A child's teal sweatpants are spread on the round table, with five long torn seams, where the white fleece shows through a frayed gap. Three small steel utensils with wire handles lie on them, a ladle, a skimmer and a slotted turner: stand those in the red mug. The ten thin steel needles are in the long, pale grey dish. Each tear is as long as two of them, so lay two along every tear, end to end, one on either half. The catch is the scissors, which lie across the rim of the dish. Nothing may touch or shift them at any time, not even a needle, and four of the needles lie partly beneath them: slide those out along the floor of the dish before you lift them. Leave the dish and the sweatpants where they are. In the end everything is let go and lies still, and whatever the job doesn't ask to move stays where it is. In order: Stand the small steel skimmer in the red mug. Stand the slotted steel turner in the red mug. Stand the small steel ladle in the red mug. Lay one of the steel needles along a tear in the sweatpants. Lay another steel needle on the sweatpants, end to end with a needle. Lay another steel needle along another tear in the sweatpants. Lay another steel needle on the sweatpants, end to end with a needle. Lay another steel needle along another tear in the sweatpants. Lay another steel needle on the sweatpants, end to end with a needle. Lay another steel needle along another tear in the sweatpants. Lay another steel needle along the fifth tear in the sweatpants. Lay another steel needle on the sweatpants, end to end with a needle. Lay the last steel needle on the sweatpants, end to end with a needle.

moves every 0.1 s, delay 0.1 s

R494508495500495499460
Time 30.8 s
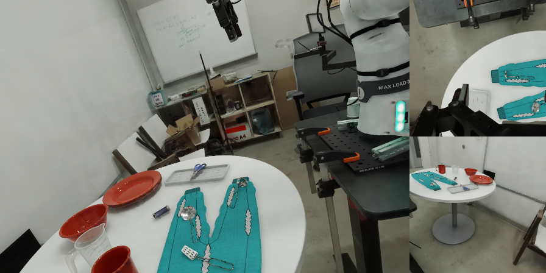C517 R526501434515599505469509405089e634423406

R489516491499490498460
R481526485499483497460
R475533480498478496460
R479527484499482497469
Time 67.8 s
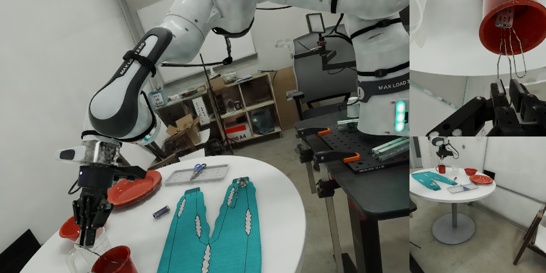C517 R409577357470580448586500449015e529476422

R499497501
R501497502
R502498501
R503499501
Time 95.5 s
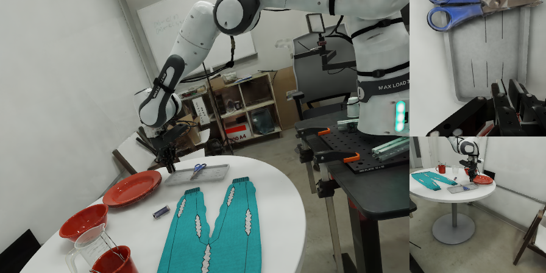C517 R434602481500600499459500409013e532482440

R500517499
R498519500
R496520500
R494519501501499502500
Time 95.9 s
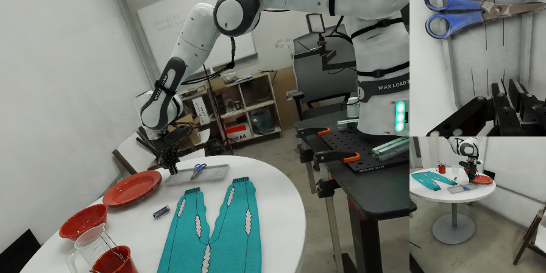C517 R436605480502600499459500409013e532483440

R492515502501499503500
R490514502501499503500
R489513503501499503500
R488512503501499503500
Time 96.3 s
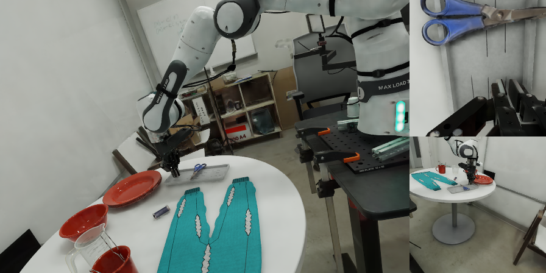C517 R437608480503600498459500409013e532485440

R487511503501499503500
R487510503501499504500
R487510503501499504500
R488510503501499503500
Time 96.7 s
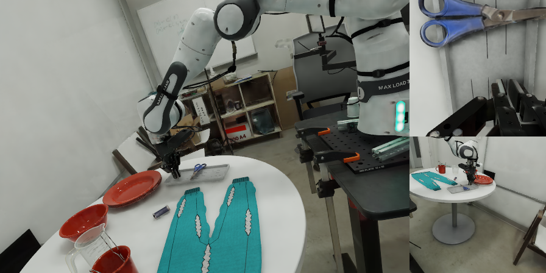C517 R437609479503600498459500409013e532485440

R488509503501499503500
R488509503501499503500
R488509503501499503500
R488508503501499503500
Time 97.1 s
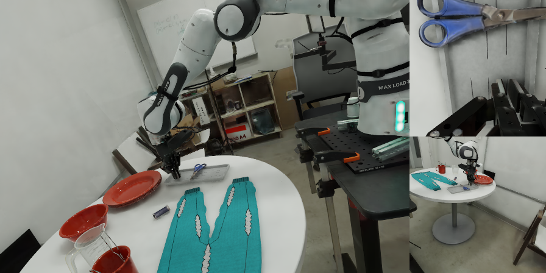C517 R437610479503600498459500409013e531486440

R488508503501499503500
R488507503501499503500
R488507503501499503500
R489507503501499503500
R492505502
R495503501
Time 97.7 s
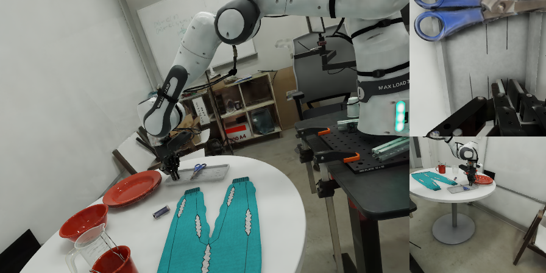C517 R435611480501600499459500409013e531488441

R498503500
R500503500
R501503500
R502503500
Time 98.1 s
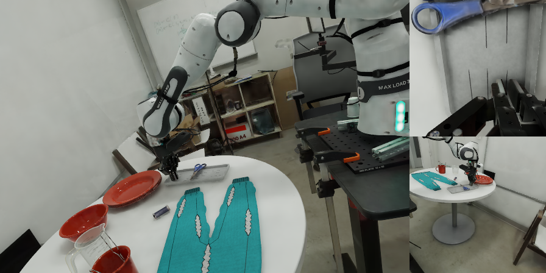C517 R434611480500600500459500409013e531489441

R502503500
R502504500
R502504500
R502504500
R502504500
R502504500
R502504500
R502504500
R502504500
R502504500
R502504500
R502503500
R502501500
R502501500500499500488
R502501500500499500488
R502501500500499500489
R503501501
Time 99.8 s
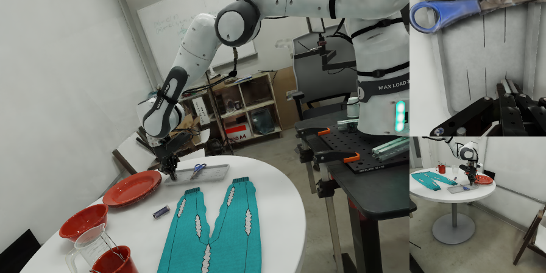C517 R433611480500600499459499409001e531489440

R503501501
R503500501
R503500501
R503500501
R503500501
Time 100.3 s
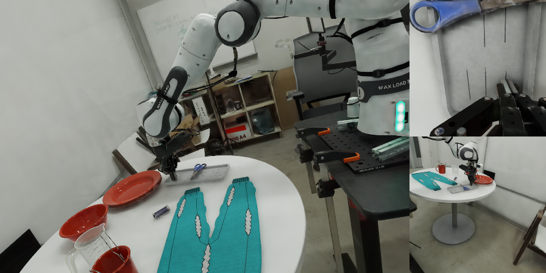C517 R433611480500600500460499408001e531489440

R503500501
R503490501
R503479501
R505464496500502499499
R506449489500503499499
R508450476500511499499
R512457463500519499499
R515470453500525498499
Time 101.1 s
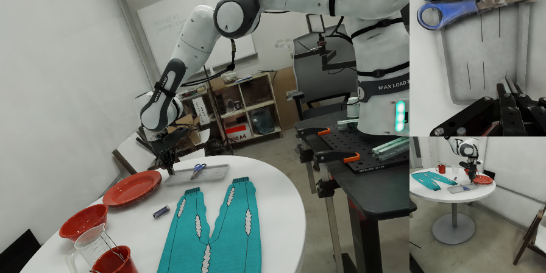C517 R433604479499600500456499410001e532483439

R517480449500527498499
R518485451500529499499
R518486453500530499499
R518485456500530500499
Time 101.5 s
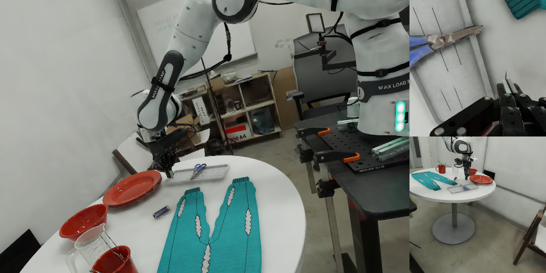C517 R435602465500600500437500423001e532475432

R518483456500531500499
R517482456499531500499
R517482456499531500499
R516482456499531500499
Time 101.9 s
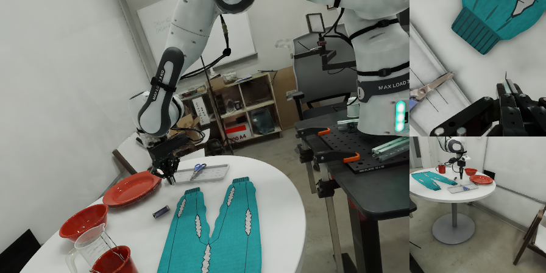C517 R438603452500600500418500443001e532470424

R516483456500530500499
R515483456500530500499
R515484455499531500499
R515484455499531500499
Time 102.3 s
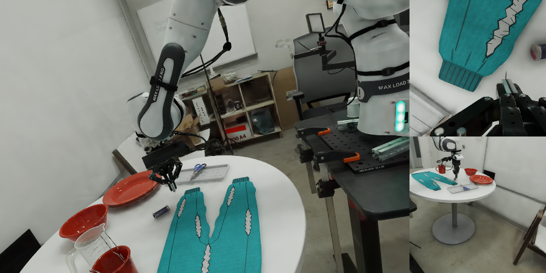C517 R441602439500600501406500466001e532466416

R514484456499531500499
R514484456499531500499
R513485458499529500499
R511485469499523501499
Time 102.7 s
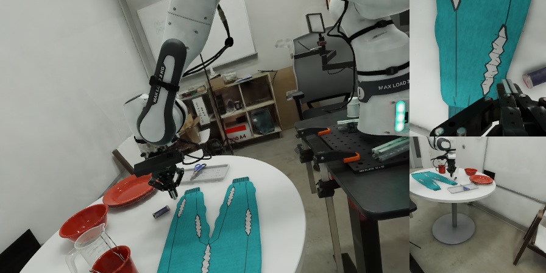C517 R444603426500600501400500493001e533464408

R509492478499517501499
R508498485499513500499
R506501489499510500499
R504502491499508500499
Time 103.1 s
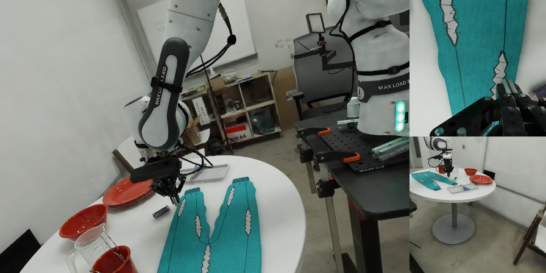C517 R446604420500600501400500507001e534463404

R501503492499507501499
R500503493499506501499
R499503493499505501499
R498503493499505501499
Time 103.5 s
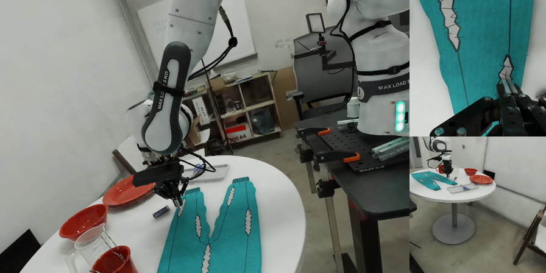C517 R447607419501600501400500509001e533465403

R497502493499504501499
R497502492499504501499
R496499492498504501499
R495497492498504501499
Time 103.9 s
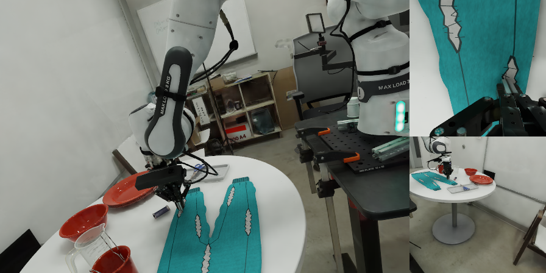C517 R448610420500600502400500509001e533466403

R495495492498504501499
R495495492498504500499
R495495492498504500499
R495495492498504500499
R495495492498504500499
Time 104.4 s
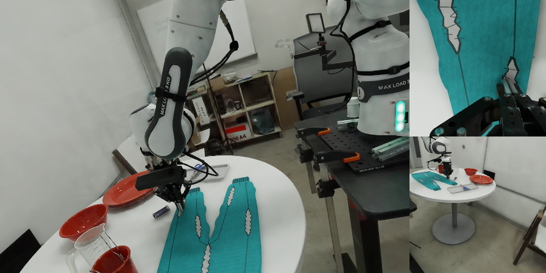C517 R448610419500600501401500510001e533466403

R497496494
R499497497
R501498500
R501499502
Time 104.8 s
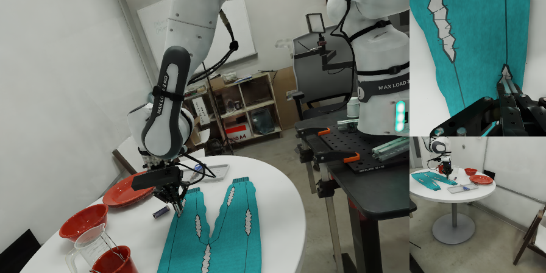C517 R446609417499600500401499513001e533466402

R501499503
R501499502
hold
hold
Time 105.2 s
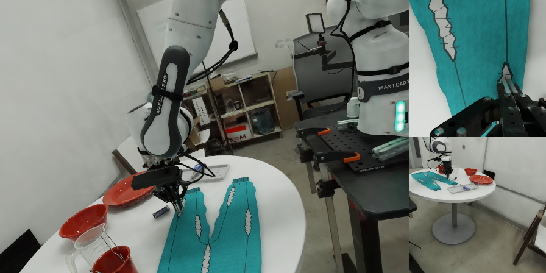C517 R446609418500600500401500514001e533466402

hold
hold
R500500500501499500514
R500500500501499500512
R500489501500494500510
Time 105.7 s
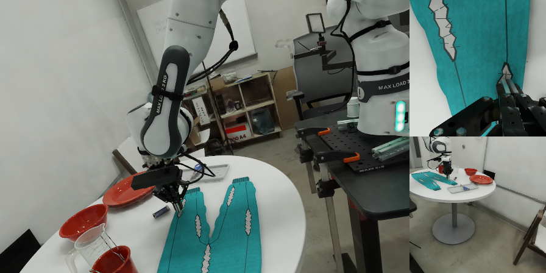C517 R446609418500600500401500513007e533466402

R501479501500489500500
R500469511500482500500
R500461521500477500500
R500467535500473500500
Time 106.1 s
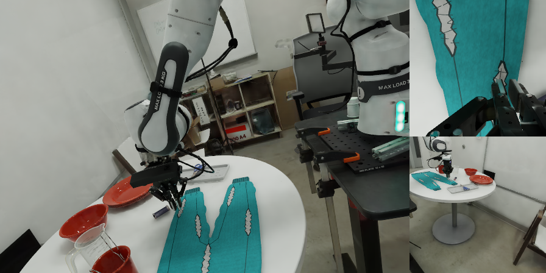C517 R445605418500600500400500504013e534465402

R501477545500472499500
R504487537500479499500
R502494536499479499500
R499497535499477500500
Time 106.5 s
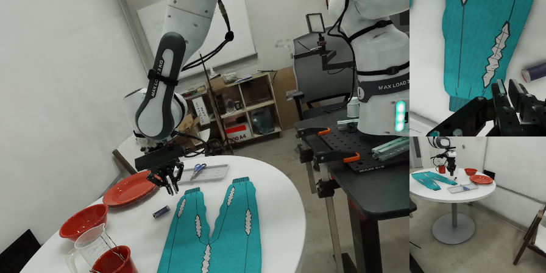C517 R444599430500600501402500482013e535461408

R497497524499481500500
R495497530499479500500
R494498535499477500500
R494499527499481500500
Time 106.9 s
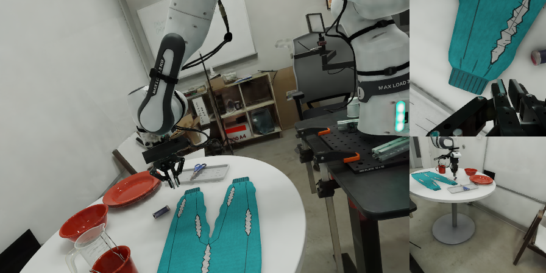C517 R444598439500600501406500465013e535461414

R493501533499479500500
R491502537499477500500
R491503529500481500500
R490503534500480500500
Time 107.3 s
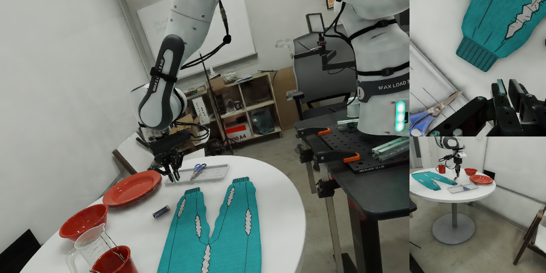C517 R443597449500600500415500448013e534463420

R490503538500477500500
R491503529499481501500
R490502535499479501500
R490502539499477501500
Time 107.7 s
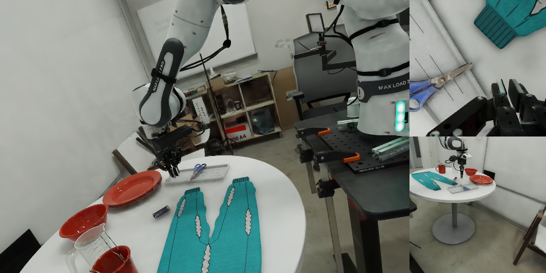C517 R442597459500600500425500434013e534466426

R490502531500481501500
R489502535500480501500
R489502536500478500500
R490502530500481500500
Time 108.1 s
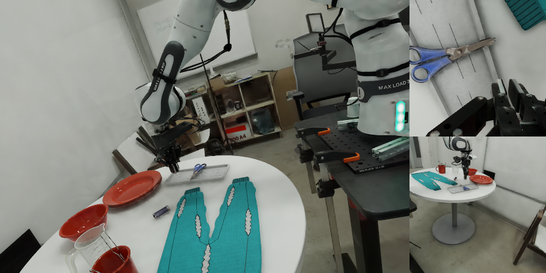C517 R440597469500600500438500421013e534469432

R490503531500482501500
R490503529500484501500
R490503527500484501500
R491502525500486501500
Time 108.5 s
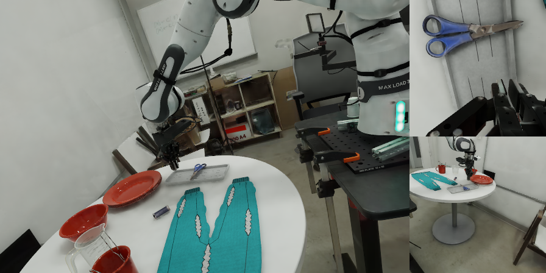C517 R439598477501600500451500413013e534472437

R491502521500488501500
R492505516500491501500
R493507513500493501500
R494509511500494501500
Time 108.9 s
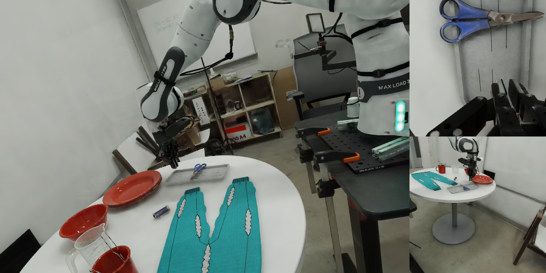C517 R438598482501600499459500409013e534476439

R494510510500495501500
R495509511501495501500
R495507511501496502500
R495504509501496502500
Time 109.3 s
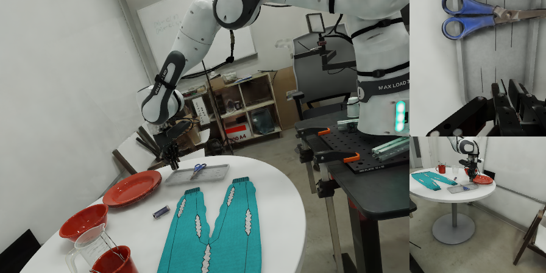C517 R438601483501600499461500408013e533478440

R495502508500497502500
R495500508500497502500
R495500507500497502500
R496500507500497502500
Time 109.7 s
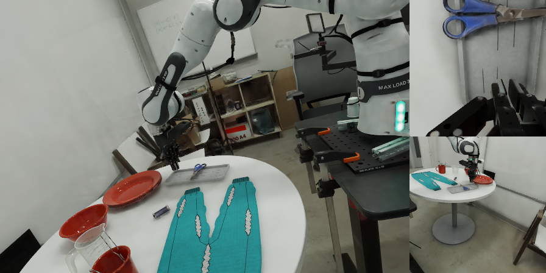C517 R438602483501600499462500408013e533479441

R496501506
R497501504
R497501502
R498501500
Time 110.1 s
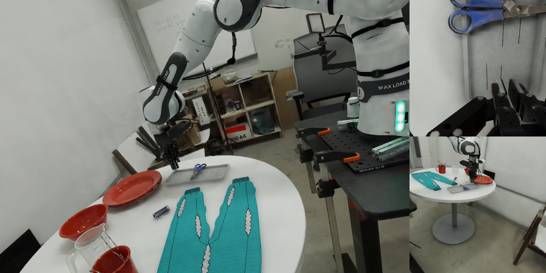C517 R437602485500600499463499407013e534480443

R498501499
hold
hold
hold
